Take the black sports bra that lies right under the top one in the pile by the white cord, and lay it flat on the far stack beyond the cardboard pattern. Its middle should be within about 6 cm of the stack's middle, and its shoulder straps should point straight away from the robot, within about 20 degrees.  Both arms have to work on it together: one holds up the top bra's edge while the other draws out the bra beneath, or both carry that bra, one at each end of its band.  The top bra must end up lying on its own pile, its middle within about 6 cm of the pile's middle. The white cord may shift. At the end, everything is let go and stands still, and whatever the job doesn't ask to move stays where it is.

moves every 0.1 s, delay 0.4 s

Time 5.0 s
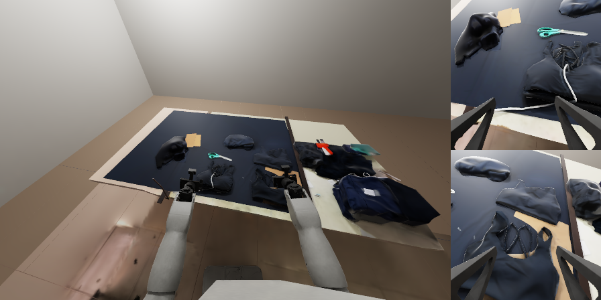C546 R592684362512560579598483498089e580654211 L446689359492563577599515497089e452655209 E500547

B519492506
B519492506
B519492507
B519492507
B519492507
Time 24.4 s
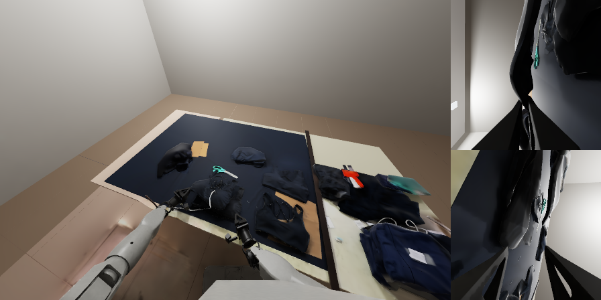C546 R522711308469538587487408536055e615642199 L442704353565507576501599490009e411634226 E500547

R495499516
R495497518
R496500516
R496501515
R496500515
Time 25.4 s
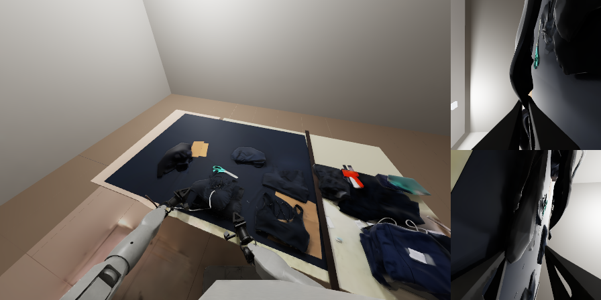C546 R519716313468535588489406533055e608645202 L442704353565507576501599490009e411634226 E500547

R500497501508500503487
R501496500510500503489
R504496498509501503490
R505493497509500503491
R504495498505500502491
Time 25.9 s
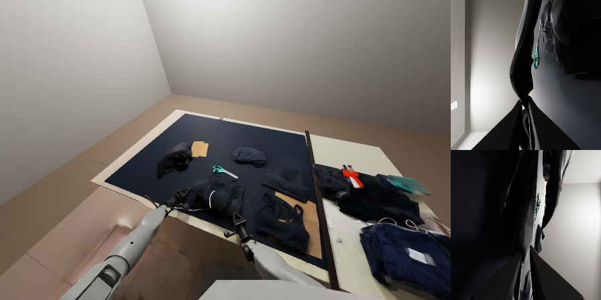C546 R519713316467527591491404525011e607645203 L442704353565507576501599490009e411634226 E500547

R502499500
hold
R501498501
R501498501
R501498501
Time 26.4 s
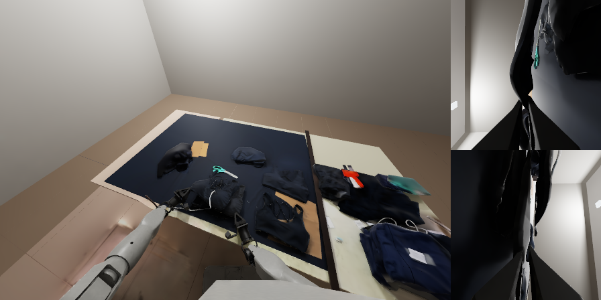C546 R520713314467515593495401514009e605646201 L442704353565507576501599490009e411634226 E500547

R501498501
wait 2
R512499493
R524499486
R534499481
R538503478
R537499479
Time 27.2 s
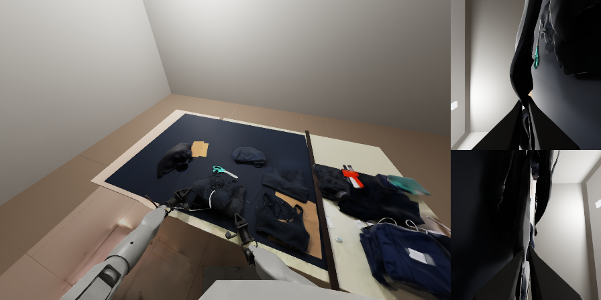C546 R521712315467515593495401514009e606645200 L442704353565507576501599490009e411634226 E500547

R534493481501499500492
R521495488
R523495490
R528492490500501500492
R523490492
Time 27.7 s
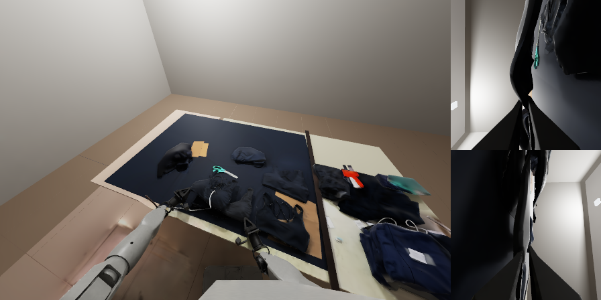C546 R536710307467514593495401513009e617640194 L442704353565507576501599490009e411634226 E500547

R531494494501500500492
R533493493
R528492493501500500492
R533493497502501500492
R535495499
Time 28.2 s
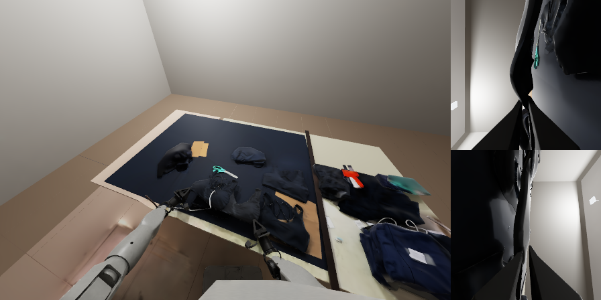C546 R548706303467512594496401511009e627635189 L442704353565507576501599490009e411634226 E500547

R532494499
R535494503502501500492
R537494506
R534497507
R533500508500501499492 L502503496
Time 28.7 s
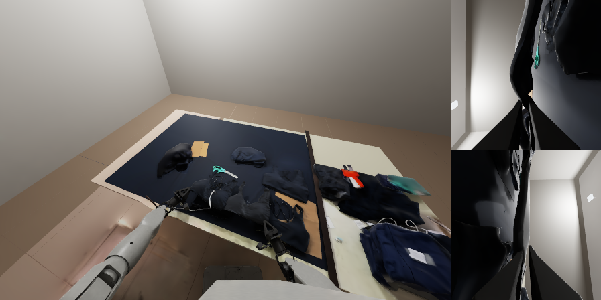C546 R563702302468510594498400509009e636628187 L442704353565507576502599490009e411634226 E500547

R536500512e507494499 L505504492
R536500514e505496499 L506505489
R535503512500501500492 L507507488
R533504513 L506508488499500501492
R534503515499502500492 L507508488499500502492
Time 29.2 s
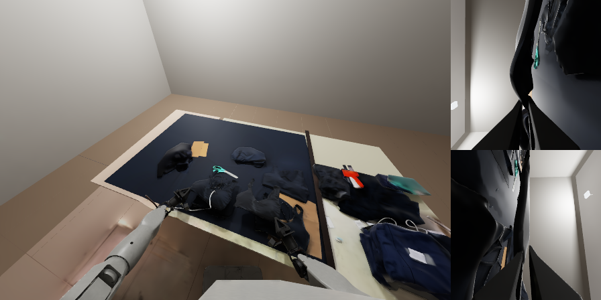C546 R579698306469506595499400506009e642623188 L443704353565507576501599490009e411634225 E500547

R522502510 L505505492e504504491
R525498515 L502506494500500503492e504504495
R527500516501501500492 L501508497500500504492
R533500518e499502504 L504510495500501504492
R525501513e497503500 L503506498
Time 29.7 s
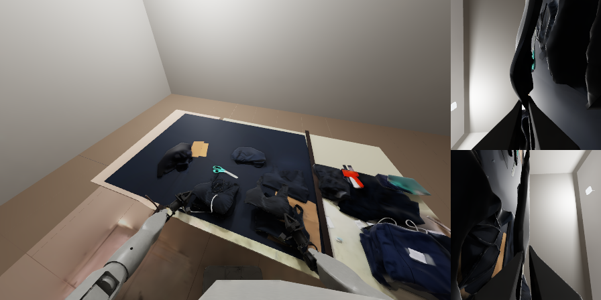C546 R595700311471507595499400507009e645621189 L446707348564509576500599489009e411635222 E500547

R523501511 L501505500498500504540
R524506510499501500492 L501505502496500507540
R531503515 L501508501494500509533
R524501512 L501503500497501505512
R525497516e498503505 L498504500496500504500
